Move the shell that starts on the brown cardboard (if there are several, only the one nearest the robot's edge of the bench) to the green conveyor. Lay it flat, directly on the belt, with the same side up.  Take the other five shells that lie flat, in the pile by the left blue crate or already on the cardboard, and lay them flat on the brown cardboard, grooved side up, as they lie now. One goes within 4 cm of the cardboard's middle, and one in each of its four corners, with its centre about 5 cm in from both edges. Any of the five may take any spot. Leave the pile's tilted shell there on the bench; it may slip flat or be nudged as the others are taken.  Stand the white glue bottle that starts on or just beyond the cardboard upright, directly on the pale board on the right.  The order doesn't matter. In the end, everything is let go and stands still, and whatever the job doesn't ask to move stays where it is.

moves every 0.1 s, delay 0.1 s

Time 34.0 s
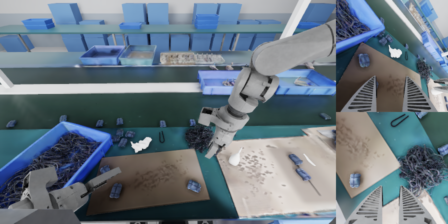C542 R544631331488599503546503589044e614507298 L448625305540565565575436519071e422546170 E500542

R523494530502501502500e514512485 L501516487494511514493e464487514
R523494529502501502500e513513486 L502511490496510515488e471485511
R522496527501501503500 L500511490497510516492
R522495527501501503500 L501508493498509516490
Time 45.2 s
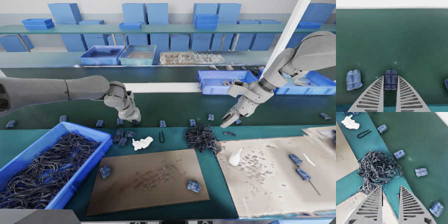C542 R568625366469594513546503589044e624516284 L450650400501588547600500499037e398529307 E500542

L499502500500500500509
L498502500e502497502
hold
L501497503
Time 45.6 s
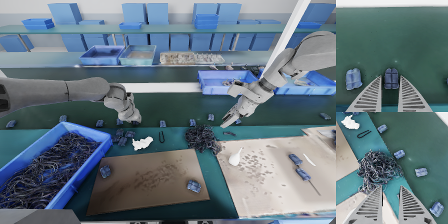C542 R568625366469594513546503589044e624516284 L449651400501588547600500499044e399529307 E500542

hold
hold
hold
hold
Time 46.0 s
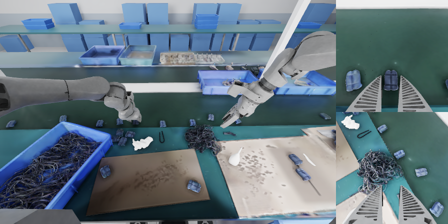C542 R568625366469594513546503589044e624516284 L450651400501588547600500499044e399529308 E500542

hold
hold
L499491495
L500482490
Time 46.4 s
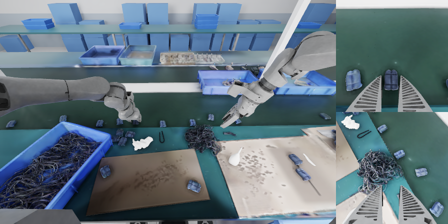C542 R568625366469594513546503589044e624516284 L450650399501588547600499499044e398528307 E500542

L499480485500505503500
L498481482499509505500
L496485478498514507500
L496487477498517508500
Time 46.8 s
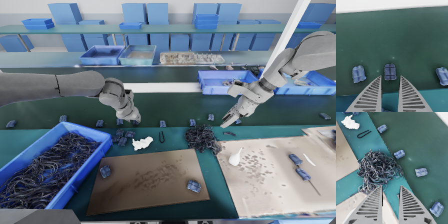C542 R568625366469594513546503589044e624516284 L450643391501589545599505488044e394524304 E500542

L497491475498518509500
L497492475498518509500
L498494474498518508500
L497495474498518508500
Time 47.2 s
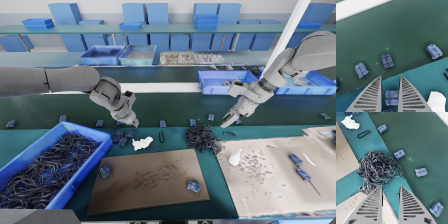C542 R568625366469594513546503589044e624516284 L450641381502591542592515463044e392519301 E500542

L497497473498518509500
L497497474498518509500
L497497474498518509500
L496497474498518509500
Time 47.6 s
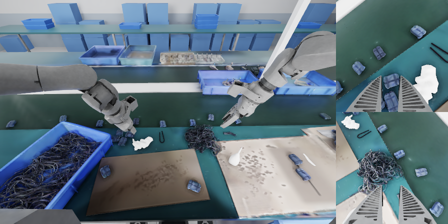C542 R568625366469594513546503589044e624516284 L450640371501592538579523443045e390517299 E500542

L496497474497518509500
L495497474497518509500
L494497474498518509500
L494497473498518508500
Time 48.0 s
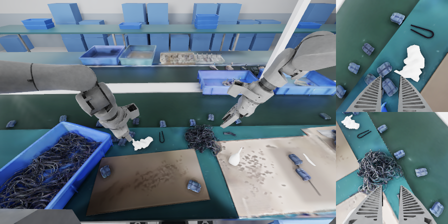C542 R568625366469594513546503589044e624516284 L448640358499594534555529422045e389515298 E500542

L493497474498518508500
L492497474498517509500
L492497474498517509500e501487500
L492497476498518509500e502484500
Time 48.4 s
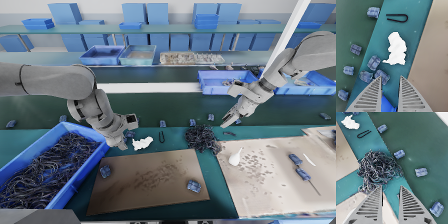C542 R568625366469594513546503589044e624516284 L445641344496595530531529410045e388513296 E500542

L493490483500519508500
L492493480499518508500
L491494478498517508500
L491494479498518508500e508476504
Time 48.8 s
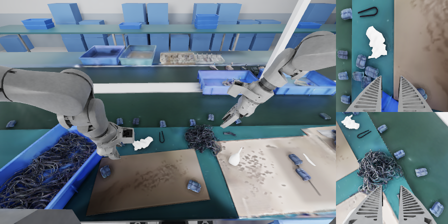C542 R568625366469594513546503589044e624516284 L442640334493596528503528404045e389507296 E500542

L492492481499518508500e513469507
L496487490501519507500
L496491488501519508500
L496492488500518508500
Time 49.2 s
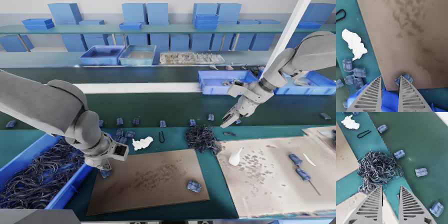C542 R568625366469594513546503589044e624516284 L438639324488596527476523406045e394498299 E500542

L497496493500511505500e523475512
L499495496500512504500e529473514
L497496495499516507500
L500496498500512505500
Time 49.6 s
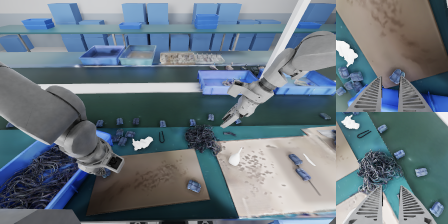C542 R568625366469594513546503589044e624516284 L436638319485595527457518412045e404489304 E500542

L499498495499512505500
L498499494498515506500e538483514
L500498496499511505500e535484512
L499498498499512505500
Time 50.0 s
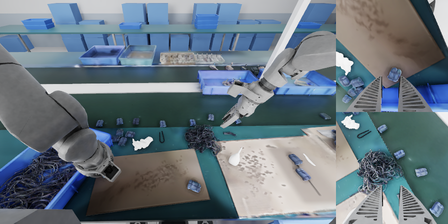C542 R568625366469594513546503589044e624516284 L435637317483595528442513419045e416484309 E500542

L499499497498515506500
L500499497499511505500
L500499497499512506500
L500500495498516507500e548493508
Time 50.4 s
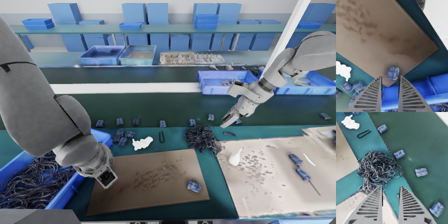C542 R568625366469594513546503589044e624516284 L434637315480594529429506430045e428481312 E500542

L500500496498515506500e548491505
L498499496498511505500
L499499497499505502500
hold
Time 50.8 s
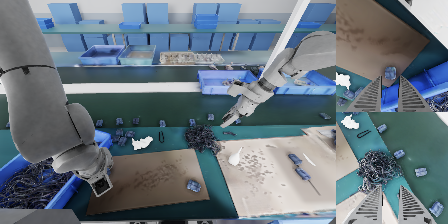C542 R568625366469594513546503589044e624516284 L433637313478593529419499441045e440480314 E500542

L502500501
L503500501
L503500501
L502500501
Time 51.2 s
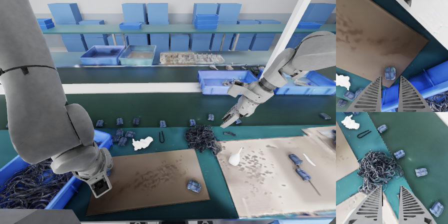C542 R568625366469594513546503589044e624516284 L433637313478593529419499441045e440480314 E500542

L502500501
hold
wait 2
L499506503500502500500
L497513506
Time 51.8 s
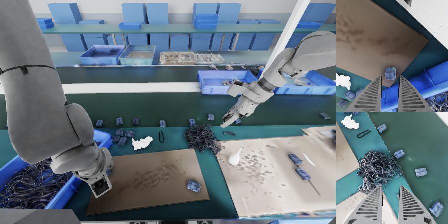C542 R568625366469594513546503589044e624516284 L433638314479593530418500442045e441481314 E500542

L495515505500502501500
L496513504500502501500e516511507
L497507502e516505503
L496506500
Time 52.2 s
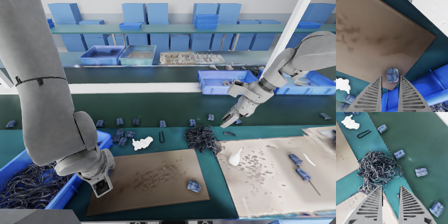C542 R568625366469594513546503589044e624516284 L433642316480593531417500445045e444485317 E500542

L495507501
L496506500
L498505501
L498506501e507503501
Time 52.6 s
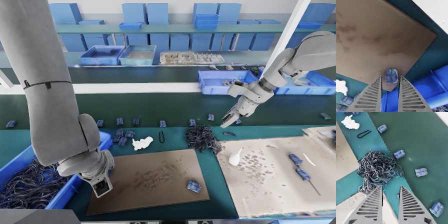C542 R568625366469594513546503589044e624516284 L432644317479593531417500444045e446486317 E500542

L498504500e508502501
L496504499
L496504500
L496504500
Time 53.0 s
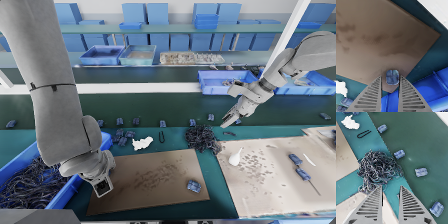C542 R568625366469594513546503589044e624516284 L432646318479593531417500445045e448488318 E500542

L497504500
L498503500
L498502500
L498502500500500500495
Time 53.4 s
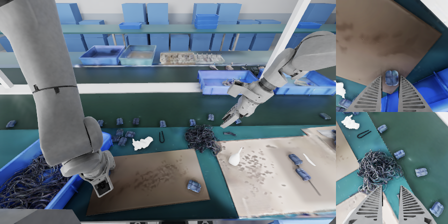C542 R568625366469594513546503589044e624516284 L431647318479593531417500445045e448489318 E500542

L499502500500500500495
L499501500500500500492e505499499
L499500500500500500492e505498499
L497500499499500501492
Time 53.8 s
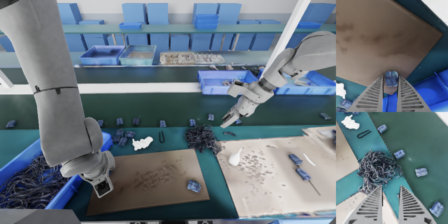C542 R568625366469594513546503589044e624516284 L432647318480593531416500445035e449489319 E500542

L498500500500500500492
L500500501500500500492
L500500500500500500492
L500500499500500500495
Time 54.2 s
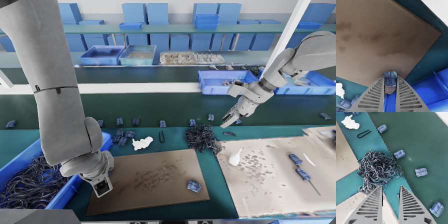C542 R568625366469594513546503589044e624516284 L431647318479593531417499445029e449489318 E500542

L500500500500500500495
L500500499500500500506
L502493497
L503486494
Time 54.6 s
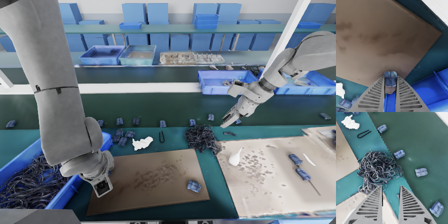C542 R568625366469594513546503589044e624516284 L431647317480593531416500445029e449487318 E500542

L503481493500497500500
L504481491500494500500
L505484488501488500500
L505488485501483500500
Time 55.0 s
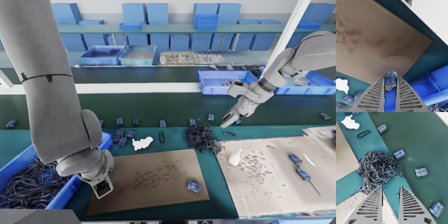C542 R568625366469594513546503589044e624516284 L434639313477593529422500438029e447483316 E500542

L505494481500481500500e491504502
L505497479499481500500e503505503
L508500481500482500500
L507502480500482500500
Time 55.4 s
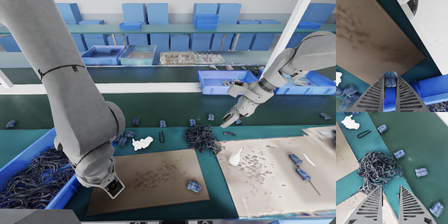C542 R568625366469594513546503589044e624516284 L436637305469593521442499418029e445484316 E500542

L506504480500482500500e517503501
L507505480500482499500e520499499
L506506486501488499500
L504508487501493500500
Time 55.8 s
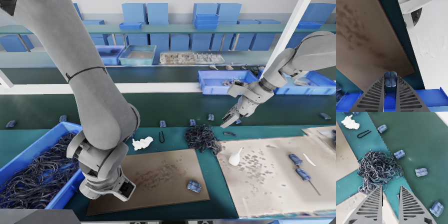C542 R568625366469594513546503589044e624516284 L438638297466593514461499408029e449486317 E500542

L501506491
L499507494
L498510495
L499507495
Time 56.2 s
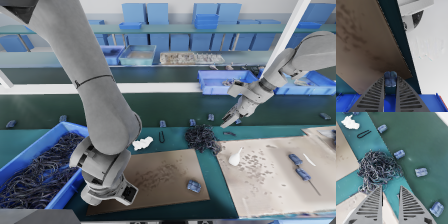C542 R568625366469594513546503589044e624516284 L438641294465593513465500406029e452489318 E500542

L498506497
L497507500
L499506501
L500505502
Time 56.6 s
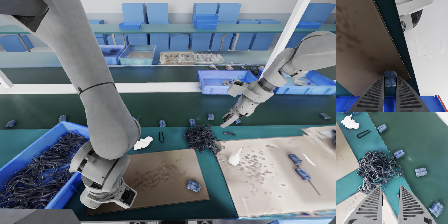C542 R568625366469594513546503589044e624516284 L437644293465593512466499406029e453492320 E500542

L500506502
L500505502
L500504502
L500505502
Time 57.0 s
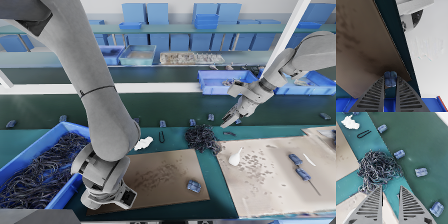C542 R568625366469594513546503589044e624516284 L437645293465593512466499406029e453494320 E500542

L500505502
L500505502
L500504502500501499518
L500502502500501499518
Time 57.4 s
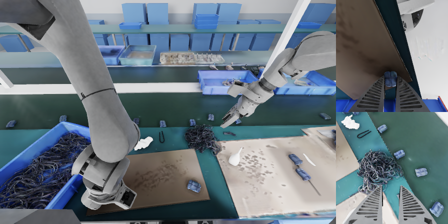C542 R568625366469594513546503589044e624516284 L437647293465593512465499406032e453495321 E500542

L500501500500500500511
hold
hold
hold
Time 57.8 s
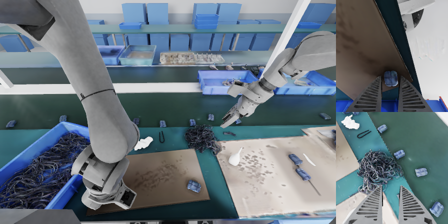C542 R568625366469594513546503589044e624516284 L437647293465593512465499406045e453494320 E500542

hold
L504490499
L507479498
L507476511
L506478523500499499500
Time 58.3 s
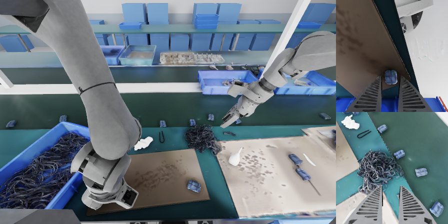C542 R568625366469594513546503589044e624516284 L439642293465593512465499406045e452490319 E500542

L506485535501498498500
L504490539501497498500
L502495540501497498505
L501497539501497498505
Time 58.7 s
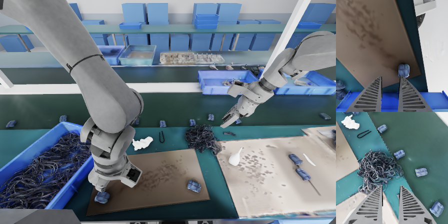C542 R568625366469594513546503589044e624516284 L441637305467594510467499406046e443482315 E500542

L500499538500497498500e492489493
L499499538e498489493
L502498540501498498500
L501499539501498498500
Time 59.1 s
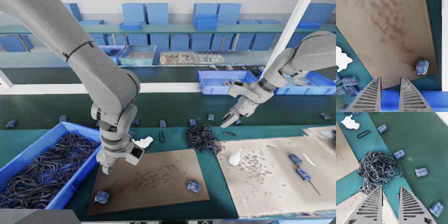C542 R568625366469594513546503589044e624516284 L441637322470595509471499404049e438479313 E500542

L502499539500498498505
L502499538500497498505
L502499537501498498505
L501499536500498498500
